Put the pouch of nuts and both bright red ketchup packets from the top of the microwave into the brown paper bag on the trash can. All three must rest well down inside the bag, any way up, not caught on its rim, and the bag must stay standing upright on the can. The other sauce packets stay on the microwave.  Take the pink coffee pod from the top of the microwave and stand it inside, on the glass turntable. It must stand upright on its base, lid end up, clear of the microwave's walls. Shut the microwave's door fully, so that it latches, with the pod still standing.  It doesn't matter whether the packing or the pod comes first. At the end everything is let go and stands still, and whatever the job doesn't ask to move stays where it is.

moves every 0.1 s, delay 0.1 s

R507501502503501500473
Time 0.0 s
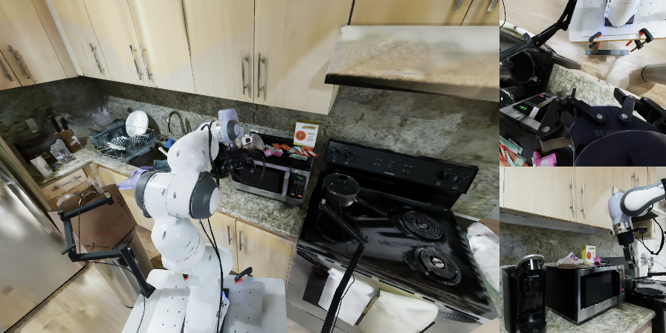C535 R495666454520596481402521503086e459594350

R514503504505502500473
R535507508512505501476
R553510510518507502487
R569513512524509503500
R576514511528510503500
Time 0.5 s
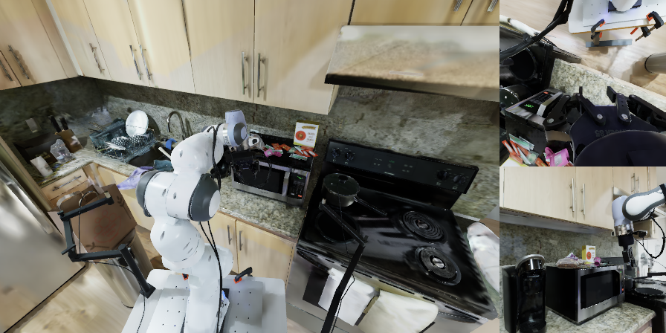C535 R512669460519598498403519514060e460594349

R577515512529510504500
R575515513530510504500
R573515515529510504500
R572516518528509503500
R561522523522507502500
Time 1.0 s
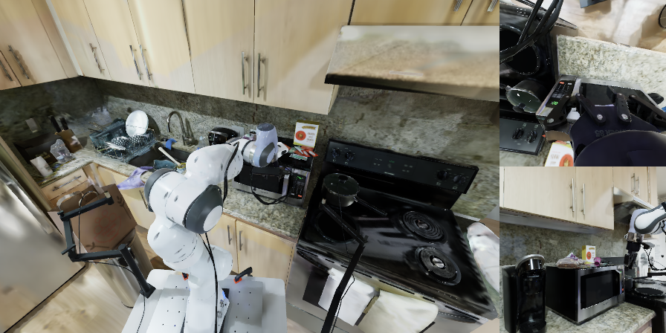C535 R539674465516594530405506531060e464594348

R551527528516505501500
R534531533509503500500
R523531536504501500500
R516526534
R515520530
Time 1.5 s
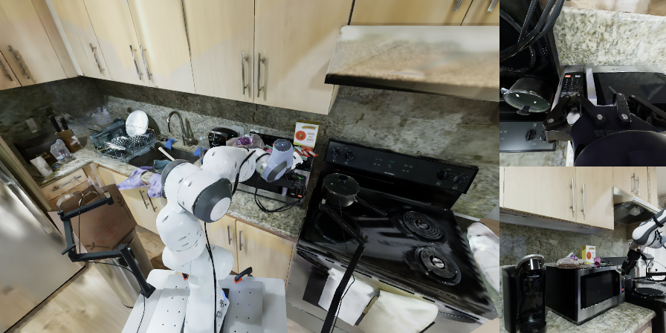C535 R551686474516590541407499537060e469595359

R514513523
R513508517
R511502511
R509499508
R507497506
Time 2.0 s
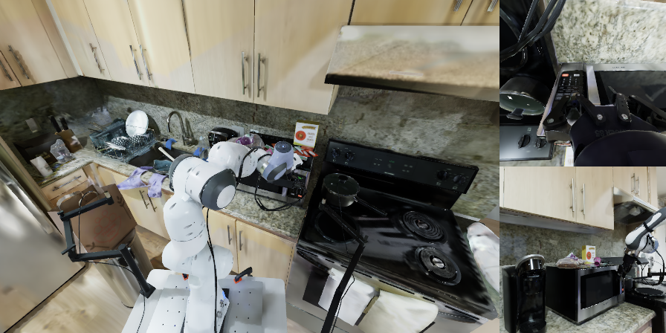C535 R553689478516590541407500537060e470595367

R506497505
R505497504
R505498504
R504499504
R503500503
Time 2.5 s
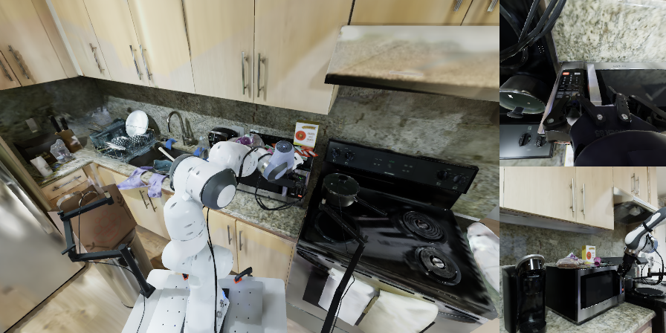C535 R554689479516589542407500536060e471596367

R502500502
hold
hold
hold
hold
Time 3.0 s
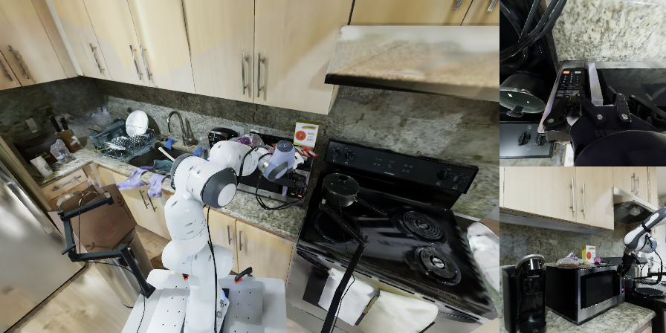C535 R555689480516589542407500536060e471596368

hold
R499500499501500500460
R499500499501500500460
R499500499500500500460
R499500499500500500460
R499500499500500500464
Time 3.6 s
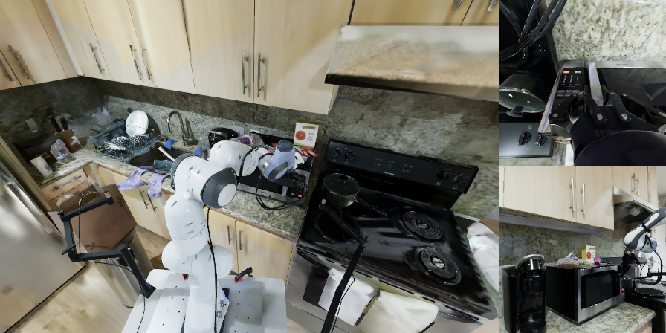C535 R555689480516589542407500536025e471596368

R500501498500500500474
R500501498500500500476
R500501498500500500476
R500501498500500500476
R500501498
R500501498
R500501498
R500501498
R499501495500501500490
R497501492500502500490
R492501483500506500490
R486501474500509500490
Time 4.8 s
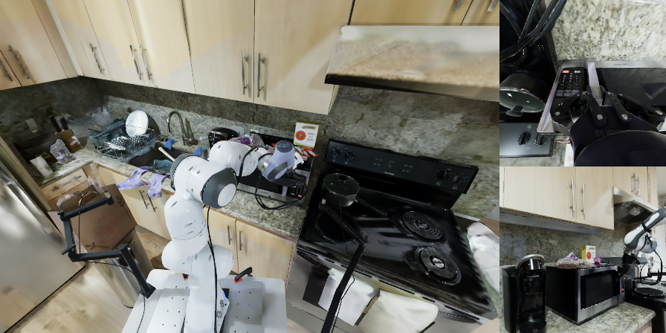C535 R555689480517589543407500537024e470595366

R472501456499516501490
R459501439499521502490
R445501426499524503490
R437501423500525503490
R432501429501526502490
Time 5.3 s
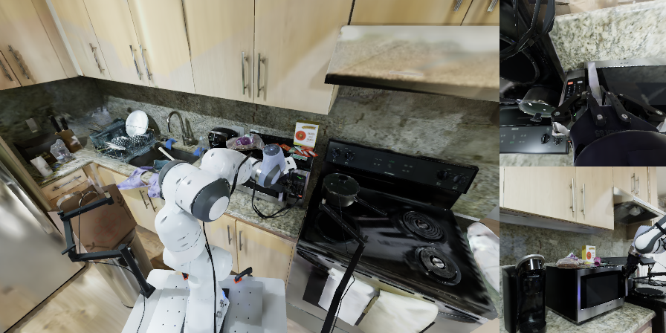C535 R545689465527589537419501558025e463595351

R429501434500527501490
R425501441499527501490
R422501446499527500490
R419501452499527500490
R418501458499527499490
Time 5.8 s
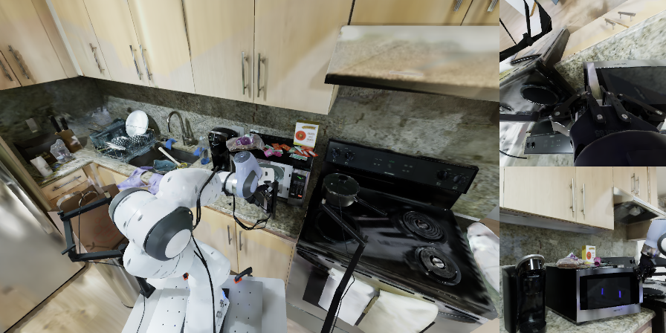C535 R518688443537590525445499583024e441602326

R416501465499527498490
R415501471499527498490
R415501478500527499490
R415501483500527499490
R415501490500526499490
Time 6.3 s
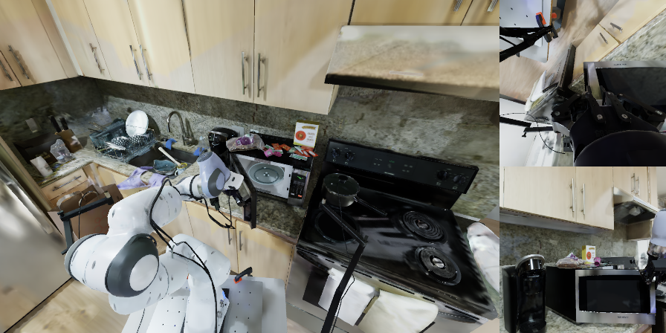C535 R489688433544589512476499597024e428613313

R415501495500527500490
R417501501499527501490
R418501506498527501490
R428501509497525502490
R436501511496523502490
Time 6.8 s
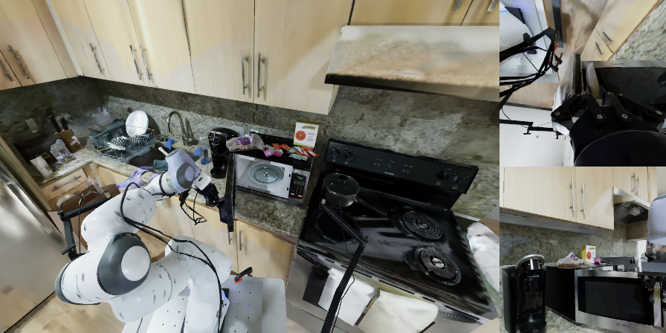C535 R463688434547588503502496600024e424615312

R453501509495518502490
R465501507495515502490
R478502504496510502490
R487501502496507502490
R492501500496506501490
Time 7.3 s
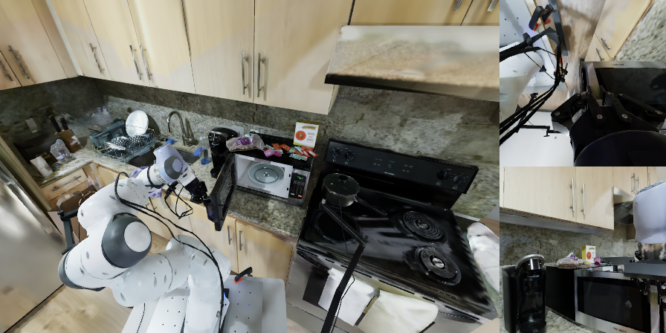C535 R451688436545589496515497599024e423611319

R494501500497505501490
R495501500497505500490
R495501500497505500490
R496501500497504500490
R497501499498503500490
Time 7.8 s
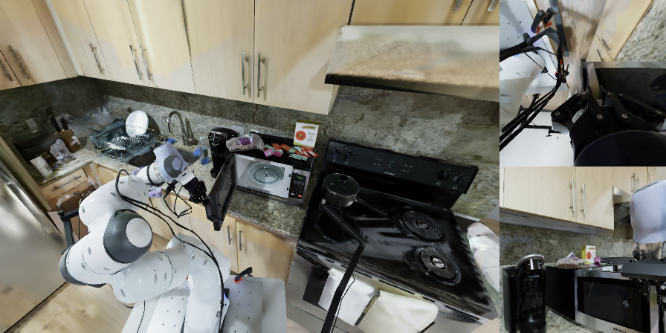C535 R450688436545589493518499598024e423610322

R499501499
hold
R501501498
R501501498
R501501498
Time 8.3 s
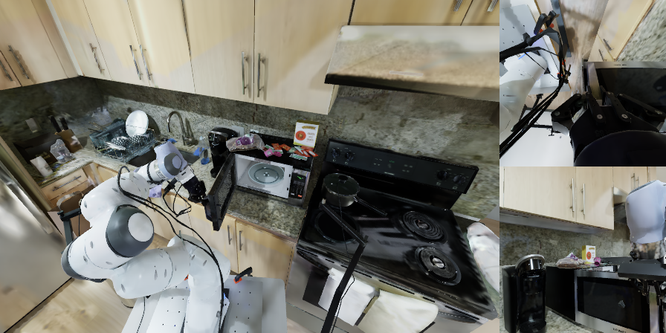C535 R450688437544589491520500598024e423609323

R501501498500500500540
R501501498500500500540
R501501498500500500540
R501499500501499500532
R500498501501499499522
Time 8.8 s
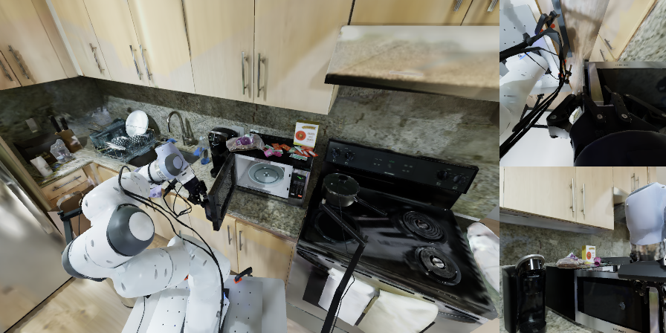C535 R450689436544589490520501598054e423609324

R500497501501499499512
R500497501
R500497501
R500497501
R500497501
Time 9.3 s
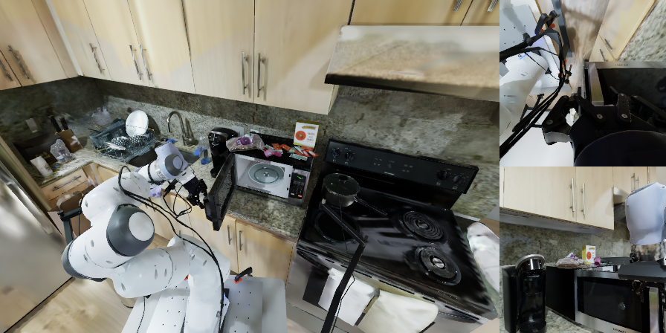C535 R450689436544589490520501598066e423609323

hold
hold
hold
hold
R498495501
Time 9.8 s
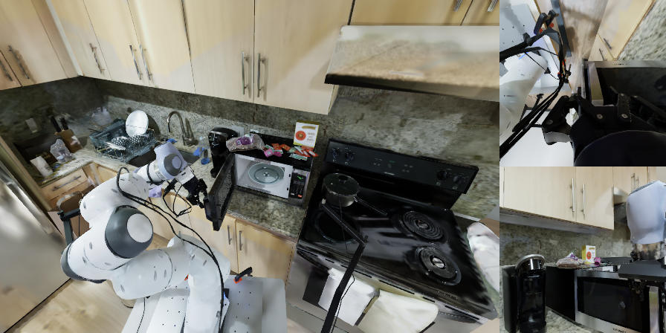C535 R450688436545589491520500598066e423609323

R495490502
R488475504
R482461505
R484440509499498502500
R489425513500497504500
R502414519500496506500
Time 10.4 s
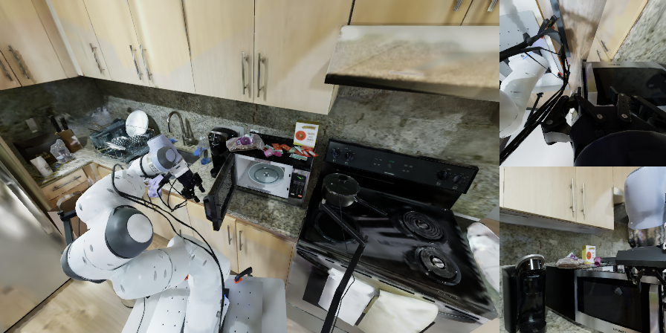C535 R443675439544589494517498598066e423609324

R512411524500495507500
R534426533500493510500
R551444541499491512500
R568467546498490513500
R578484550498490514500
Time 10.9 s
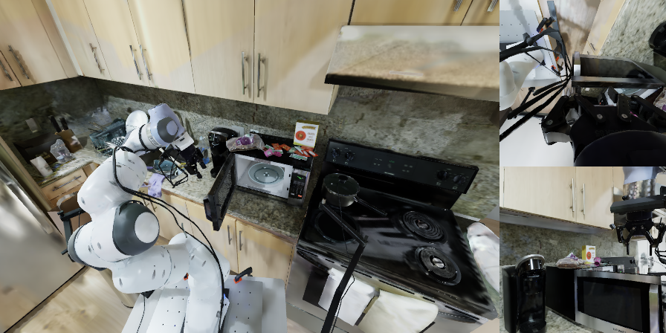C535 R457646451534594503506495600066e429604331

R581494554500489513500
R582498555501488513500
R580498556501488512500
R579497557501488512500
R577498561502489511500
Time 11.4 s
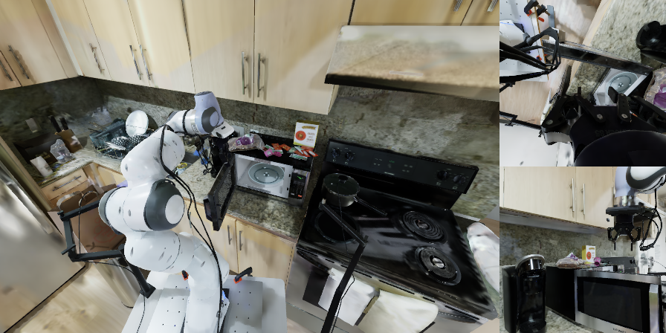C535 R487645468518598509492492599066e443597348

R576500565502490511500
R573502570502490511500
R571504574501491511500
R568506576502491511500
R566507577501491511500
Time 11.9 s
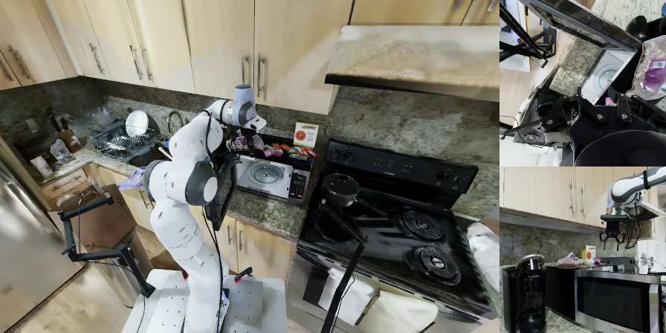C535 R511644488508599514483488598066e460596368

R558507568501493511500
R551506559500494510500
R538504545500495508500
R527502534499496506500
R514501521499497505500
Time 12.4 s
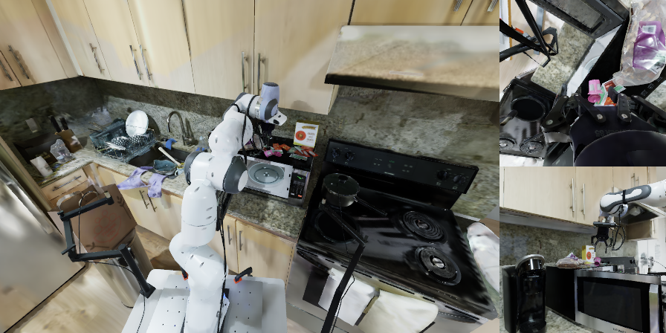C535 R529647507499599515477485596066e478604389

R507500513499499503500
R501500508
R499501505
R498503504
R499505503
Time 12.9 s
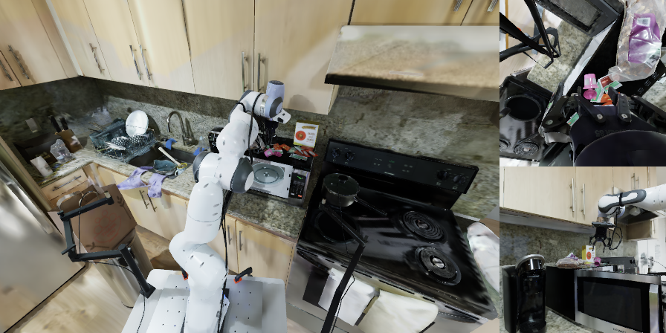C535 R530645510497599516476484596066e482608394

R500506503
R501505502
R501502501
hold
R500498499
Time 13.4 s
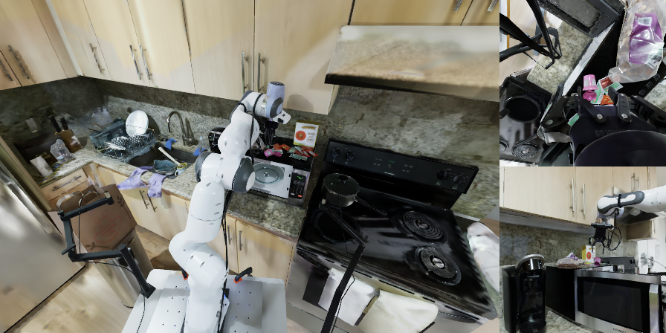C535 R530647511496599514476485596066e483609396

R499498499
hold
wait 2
R499505498500499501500
R499510498500497501500
R499523498500494501500
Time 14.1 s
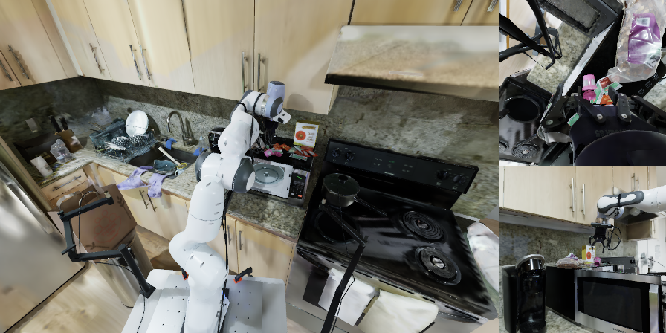C535 R530647511495599515476485596066e483609396

R500534498500491501500
R501539500500492500500
R501539501501494499500
R501533502502496499500
R500527501502496499500
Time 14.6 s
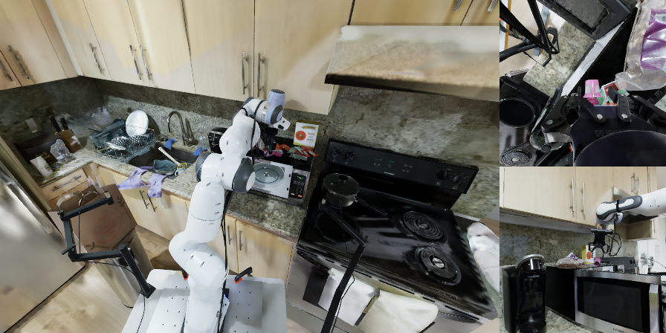C535 R529659512492599512470486595066e483609396

R500519499502497499500
R501513498502497498500
R501507498502498498500
R501503497502498498500
R501501497502498498500
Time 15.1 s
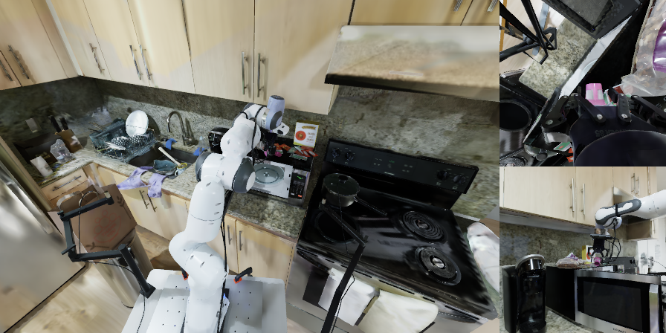C535 R529664512492599512470486594066e483609396

R501501497502498498500
R501501497502498498500
R501501496
R501502496
R500502497
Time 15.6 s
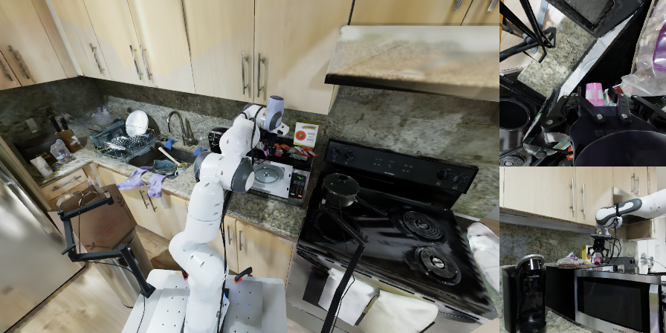C535 R529664512494599513468485594066e482608394

R500502499
hold
R499500502
R499500502
R499499502
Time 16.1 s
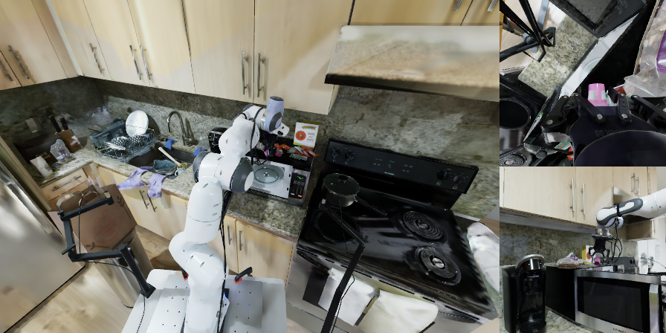C535 R529664511494599513468485593066e482607394

R500499502
hold
hold
hold
hold
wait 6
